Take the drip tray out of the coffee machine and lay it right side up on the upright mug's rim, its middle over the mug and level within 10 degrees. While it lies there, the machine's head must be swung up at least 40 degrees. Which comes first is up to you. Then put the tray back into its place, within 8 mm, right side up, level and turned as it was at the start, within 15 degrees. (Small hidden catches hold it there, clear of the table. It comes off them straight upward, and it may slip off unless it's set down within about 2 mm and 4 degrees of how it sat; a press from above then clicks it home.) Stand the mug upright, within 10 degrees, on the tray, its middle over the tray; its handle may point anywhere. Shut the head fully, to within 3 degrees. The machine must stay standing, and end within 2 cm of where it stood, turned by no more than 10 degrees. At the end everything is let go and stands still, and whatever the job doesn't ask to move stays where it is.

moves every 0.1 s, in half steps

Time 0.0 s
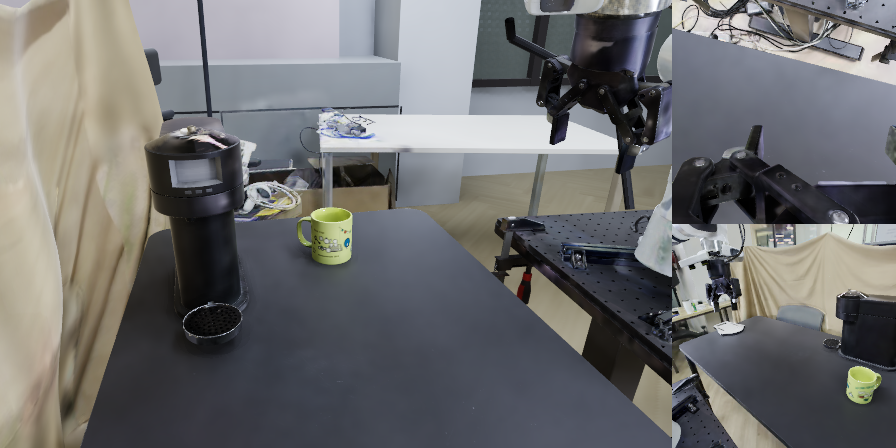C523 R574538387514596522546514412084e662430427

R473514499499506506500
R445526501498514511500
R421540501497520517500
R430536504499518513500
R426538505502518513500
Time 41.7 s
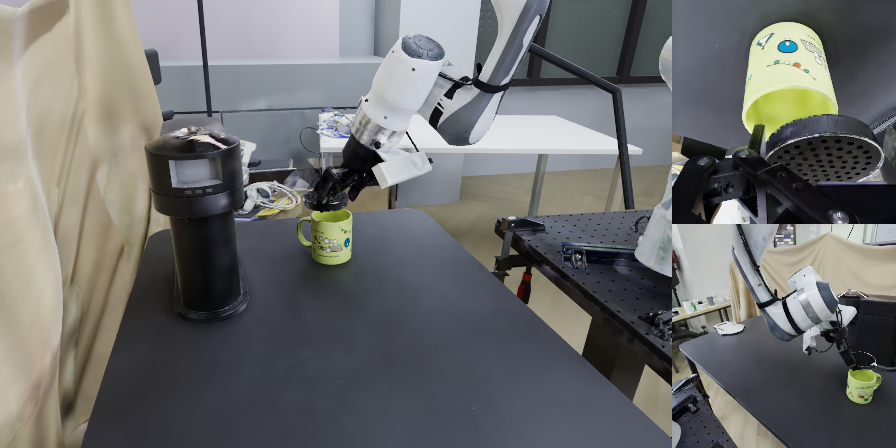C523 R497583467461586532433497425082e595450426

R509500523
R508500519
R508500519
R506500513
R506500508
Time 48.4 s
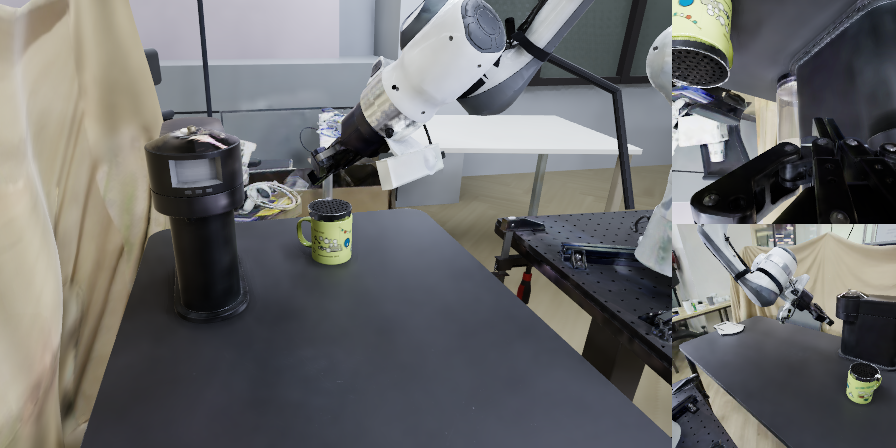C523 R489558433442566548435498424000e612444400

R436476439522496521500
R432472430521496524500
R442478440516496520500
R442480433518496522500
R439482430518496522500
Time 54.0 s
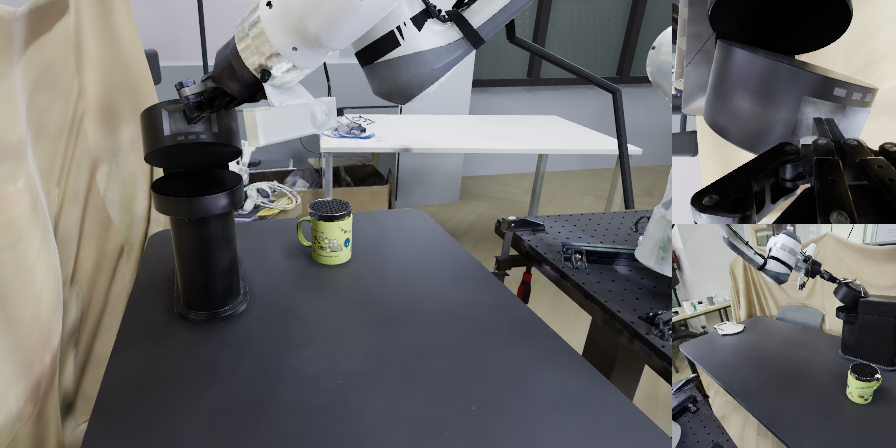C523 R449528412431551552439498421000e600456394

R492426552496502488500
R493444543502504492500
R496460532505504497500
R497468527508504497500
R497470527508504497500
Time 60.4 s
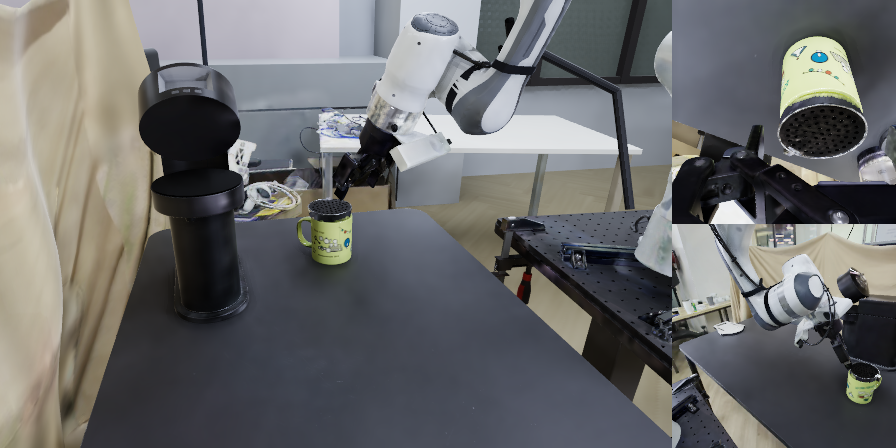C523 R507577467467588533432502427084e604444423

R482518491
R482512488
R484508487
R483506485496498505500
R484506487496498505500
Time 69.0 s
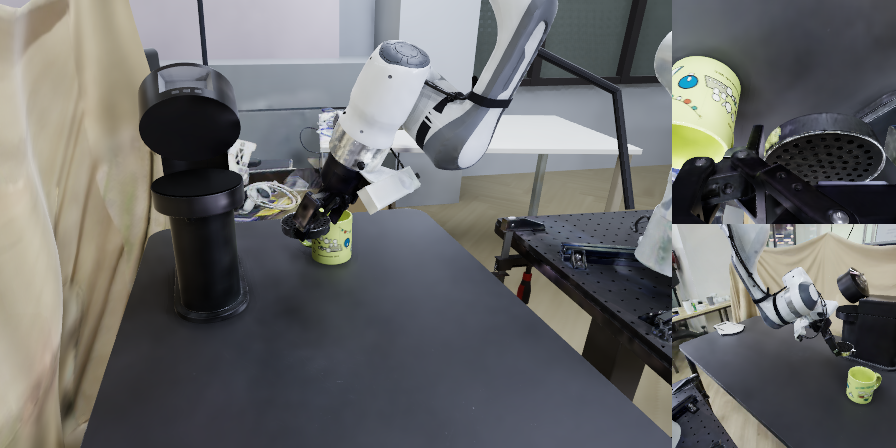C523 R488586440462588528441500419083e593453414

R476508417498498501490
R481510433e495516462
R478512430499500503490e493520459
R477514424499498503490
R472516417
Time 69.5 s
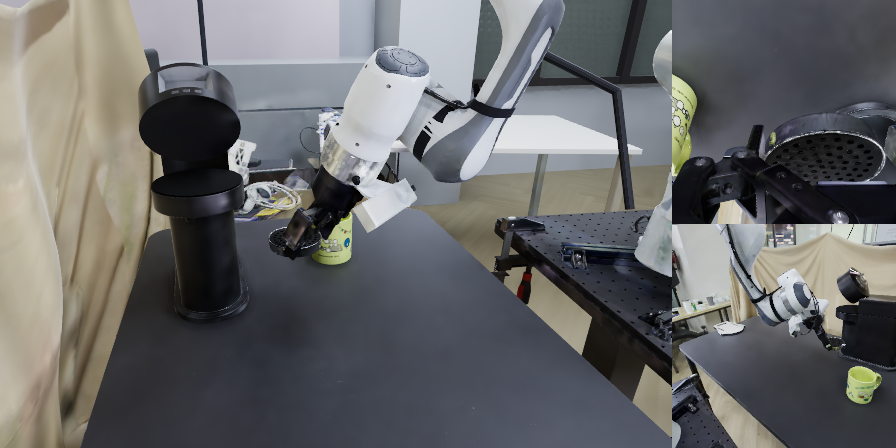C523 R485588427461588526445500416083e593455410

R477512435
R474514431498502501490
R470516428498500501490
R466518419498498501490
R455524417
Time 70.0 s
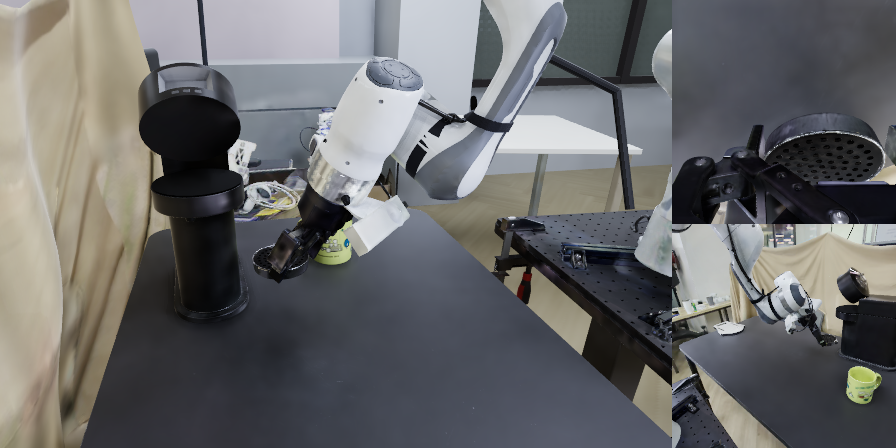C523 R480590412460588524449500414083e590460405

R446530418498498501490
R443534428
R435538438499498503490
R426542446499496503490
R436536459
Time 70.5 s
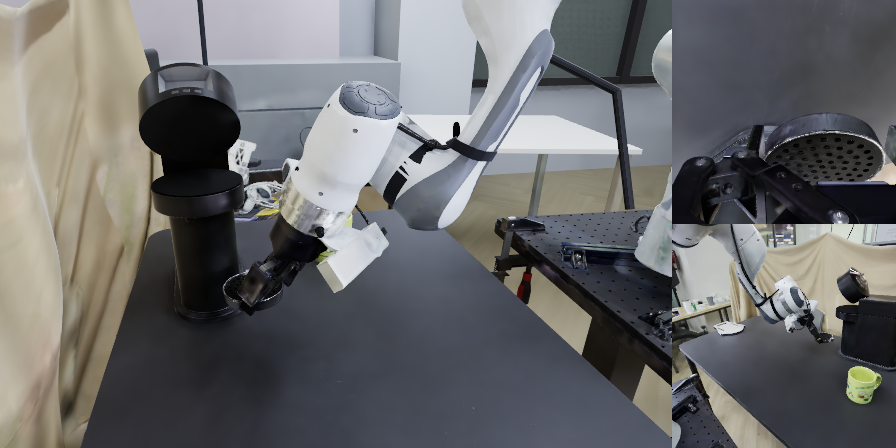C523 R470596400458588523451500413083e585469401

R432536479
R434532497
R437528504
R449522506
R458520502
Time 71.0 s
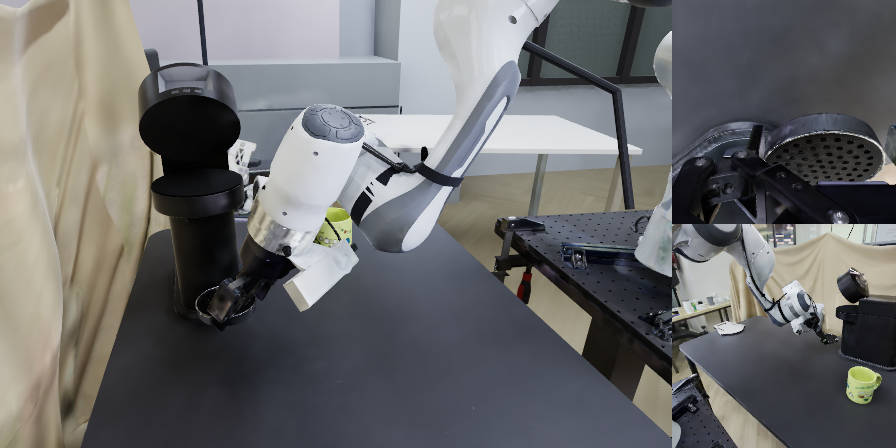C523 R460602400458588523452500412083e579479403

R467520498
R475518495
R479516495
R481516496
R483512497
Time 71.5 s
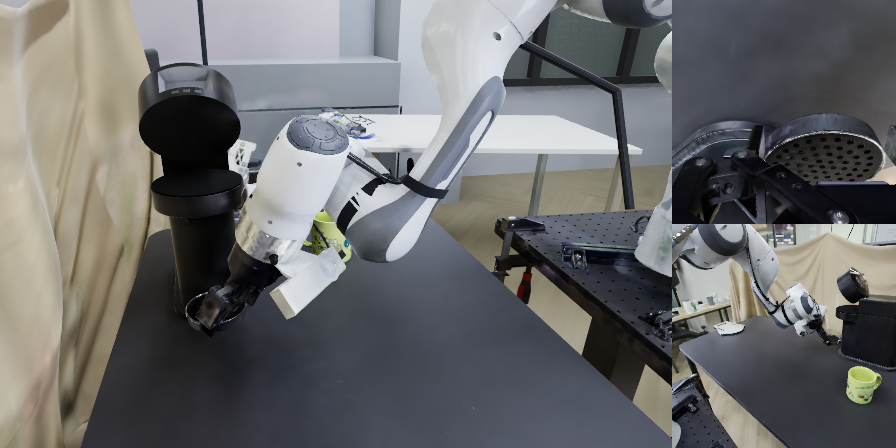C523 R456605400457587523452500412083e577484404

R488512496
R492512496
R495512493
R498512494
R498508494
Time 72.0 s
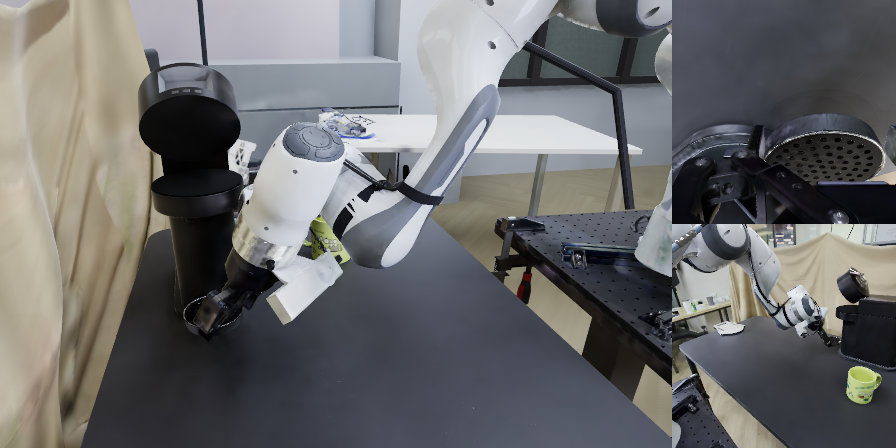C523 R455607401457587523452500412083e576486404

R498504494
R497502492
R497500492
R498500494
hold
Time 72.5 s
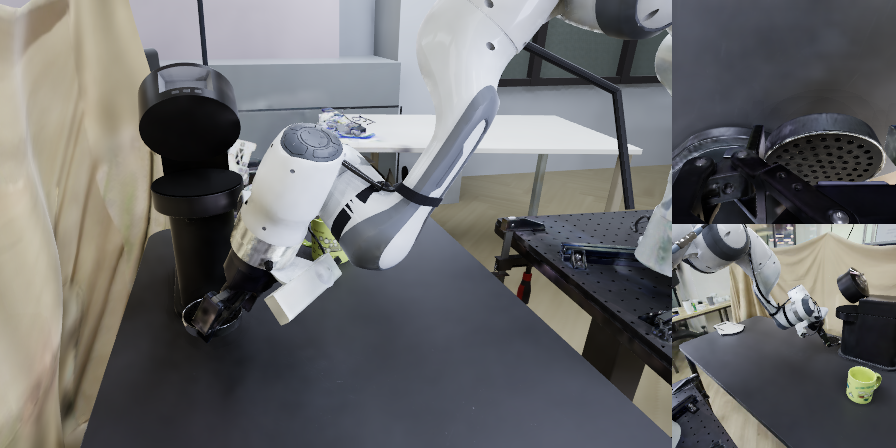C523 R455607400458588523452499412083e576486404

hold
hold
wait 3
R500504500
R500508500
R500510500
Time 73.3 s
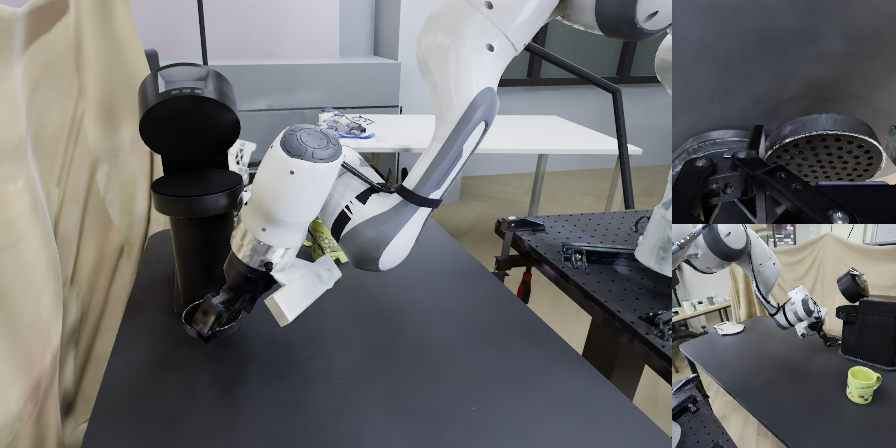C523 R455608400458588522451499413083e575487404

R500512500
R500510500
R497510499
R500508500
R500512500
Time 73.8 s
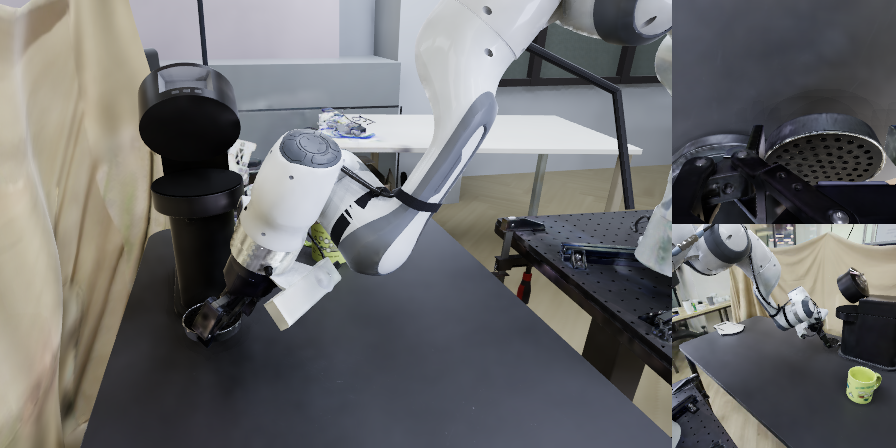C523 R455609400458588522452499412083e575488404

R501510502
R501510502
R503510501
R503510501
R503510501
R503510501
R503510501
R503508501
R503508501
R503508501
R504508499
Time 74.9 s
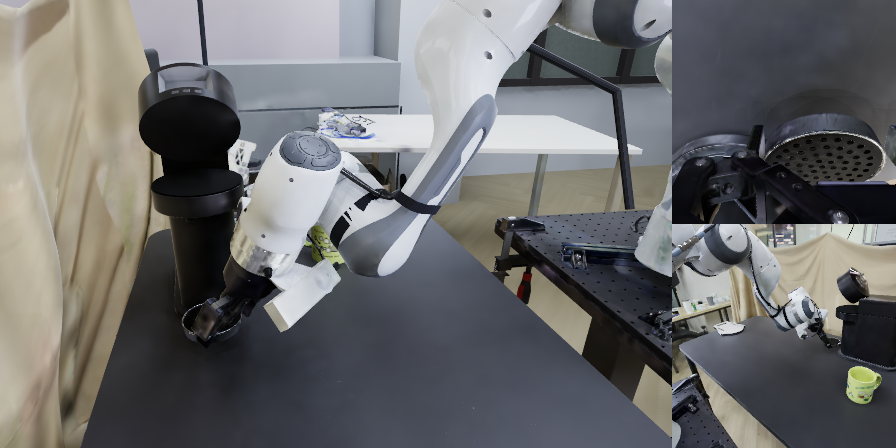C523 R455609400458588523452500412083e575488403

R504506499
R504506499
R504506499
R504506499
R504506499
R504506499
R504506499
R504506499
R504506499
R504506499
R506514498499500498490
R509522499
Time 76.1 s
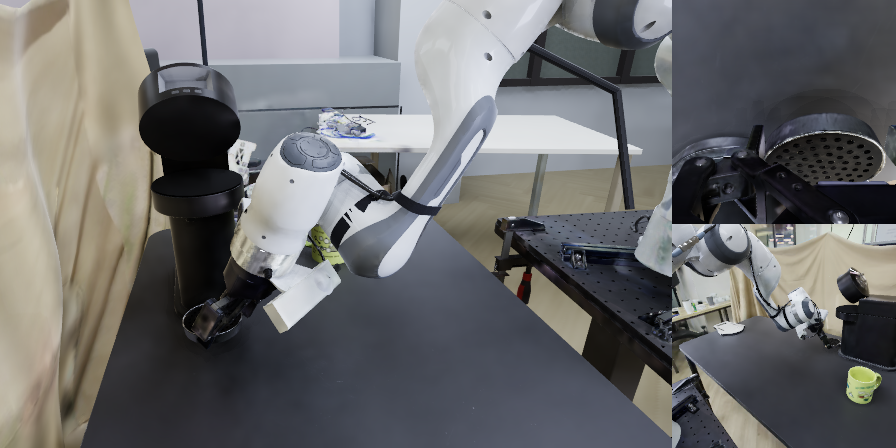C523 R455610400458588523451499413083e575489403

R511526498499498496490
R511530498
R513530498
R513534498
R513534498
R513534498
R513534498
R513534498
R513534498
R513534498
R509516499
R504500499501498497490
R504500499
R504500499
R504500499
R504500499
R504500499
R504500499
R504500499
R504500499
R504500499
R504500499
R504500499
R504500499
R504500499
R502500499500498500514
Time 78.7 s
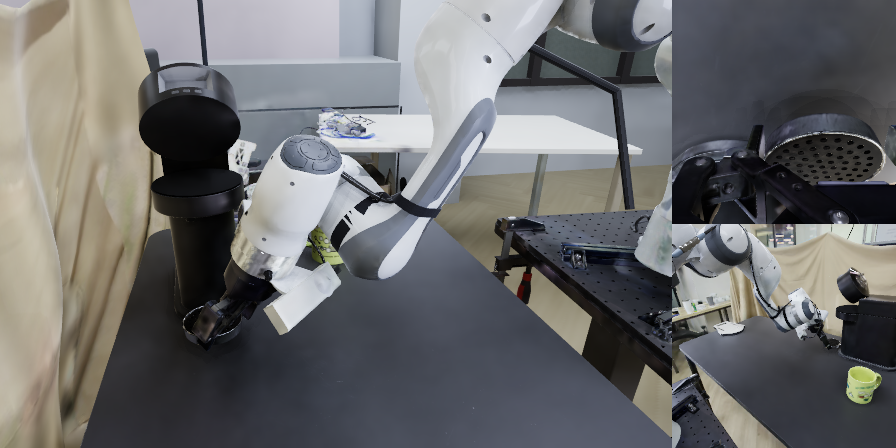C523 R455610400458588523451499413083e575489403

hold
R511482495
R522464490
R541424496501502502500
R558388506501506502500
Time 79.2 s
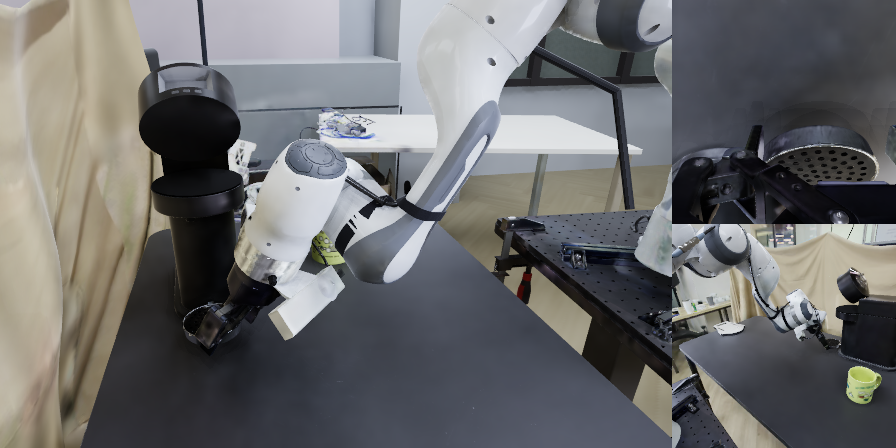C523 R456610398457588523452499413084e576487402

R576362530500510500460
R569380530499508498460
R581380544499510498460
R578408563499510496476
R573426581501510497492
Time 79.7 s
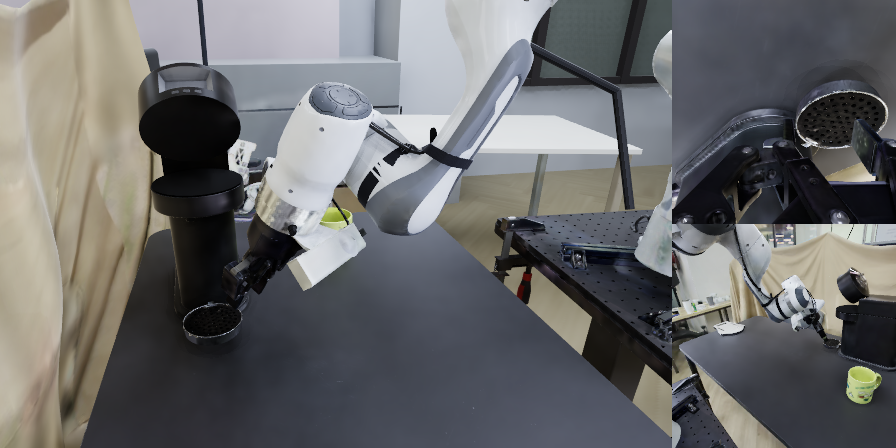C523 R464595404459588525446499416043e583472402

R569438589501508497500
R562444593500506500500
R559448593500506500500
R558448594
R547452565
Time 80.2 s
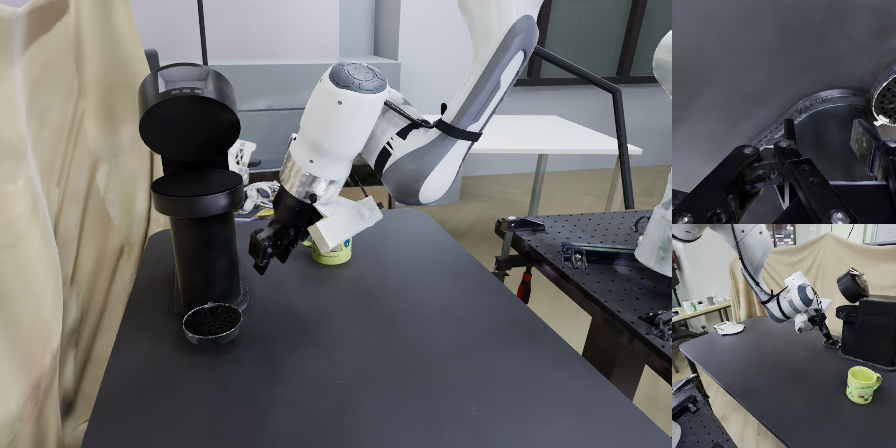C523 R472590422461588528441500419042e586464406

R546450563499502498500
R547450565
R551448577499502498500
R544452560
R546450563
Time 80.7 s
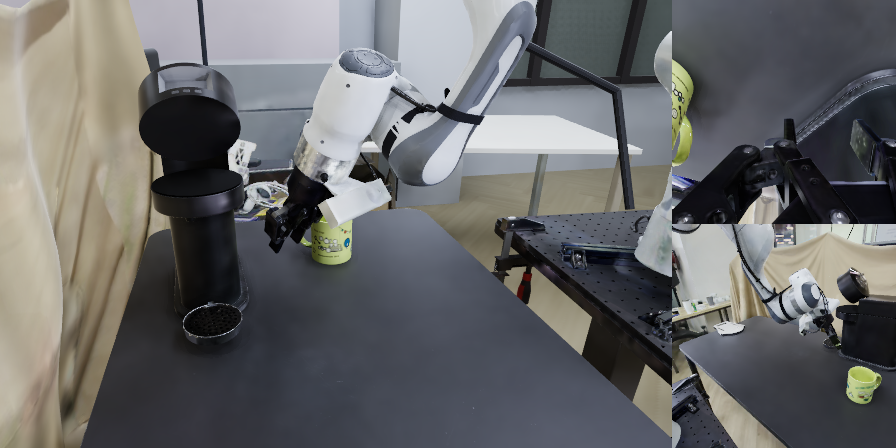C523 R477588435463588530437499423042e588460411

R547450565500498500500
R551448577500500500500
R544452557
R548458559499498498500
R551464560499498498500
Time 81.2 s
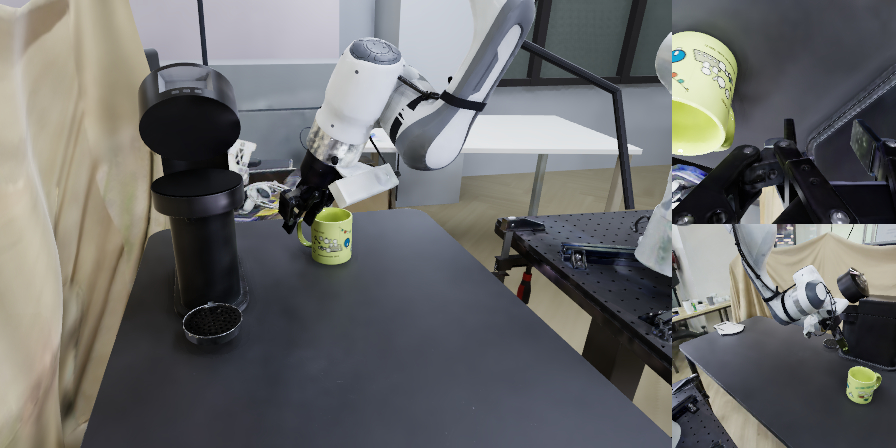C523 R481585448464588531433499425042e590457416

R554470565
R547470550500496500500
R546474541500496500500
R543478531
R541480525499496498500
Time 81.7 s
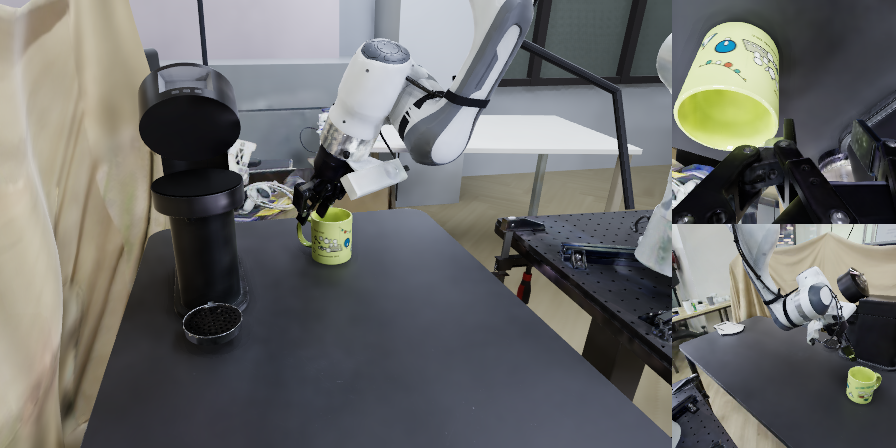C523 R486586458465588532432500427042e590455419

R539480522
R534478518
R530476516500494500500
R528476512
R527476511
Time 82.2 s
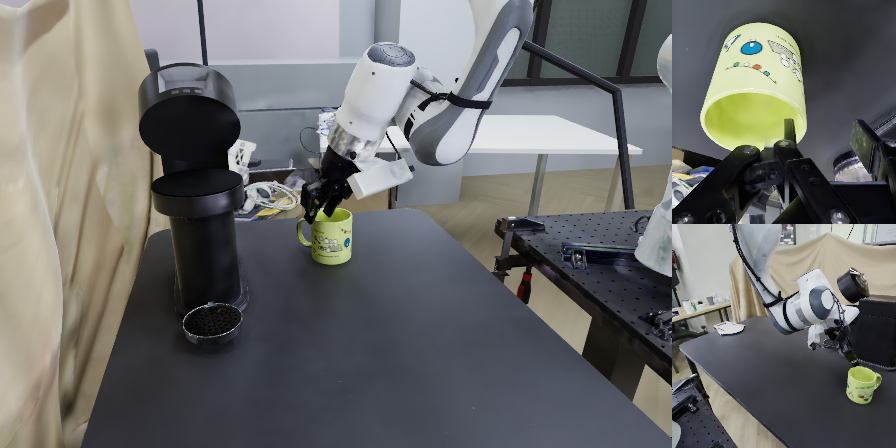C523 R489587462466588533431500428042e590455420

R526478509500496500500
R526480509
R522478504
R519478499499494498500
R517476496499494498500
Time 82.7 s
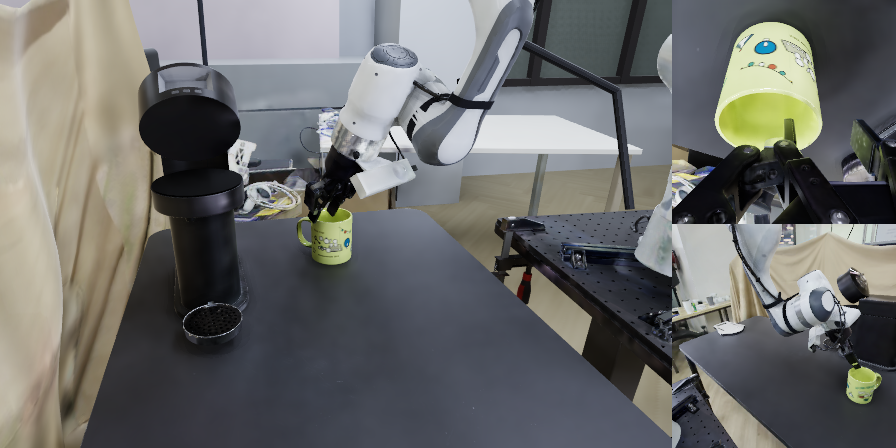C523 R491588465466588533430500429042e590455421

R515476494499494498500
R514476493499494498500
R514476493499494498500
R514476493
R513478494
R511482495
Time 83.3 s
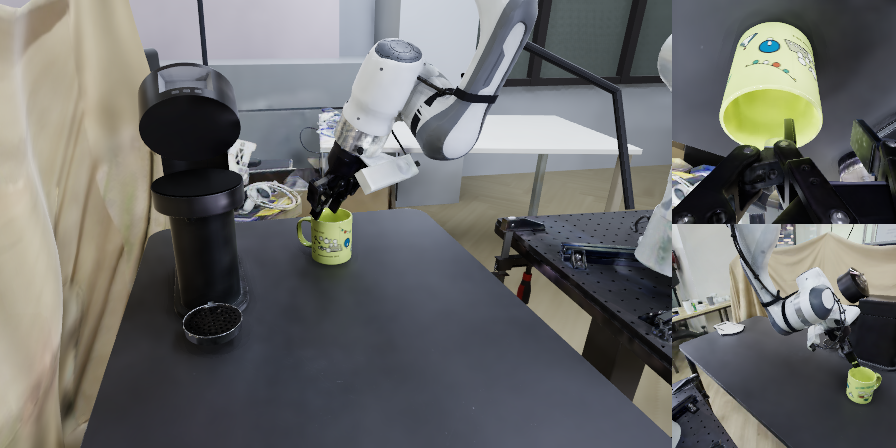C523 R493585464466588532432500427042e592453422

R507490495
R503498498
R499504498
R497506502
R495506503
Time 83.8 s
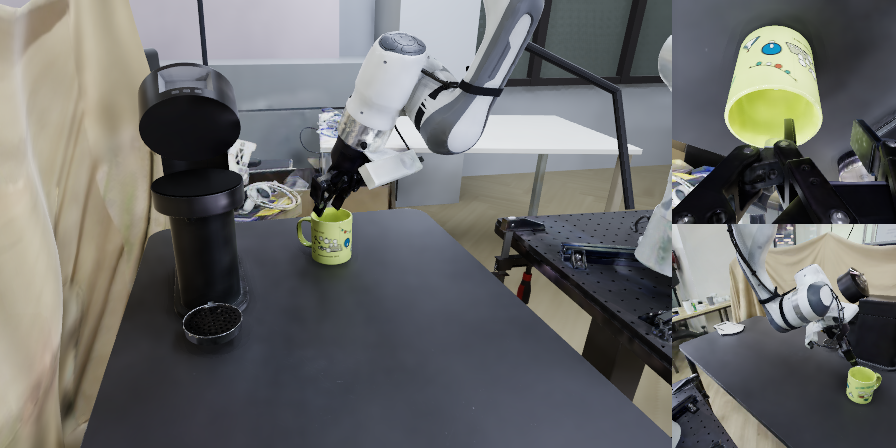C523 R494584463466589532432500427042e594451423

R495506503
R495506503
R495506503
R495506503
R495506503
R495504503
R492504503
R492502503
R491500501
R492498503
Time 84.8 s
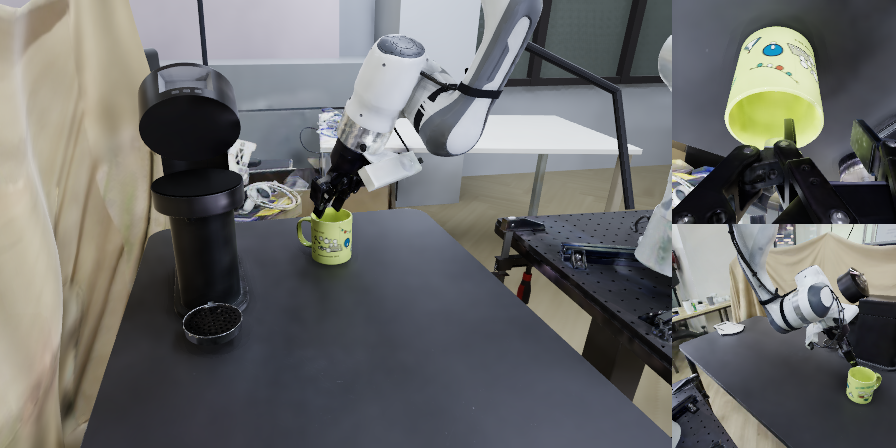C523 R494585464466589532432501427042e593452423

R494498502
hold
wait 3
R493518505
R488532511
R486534512
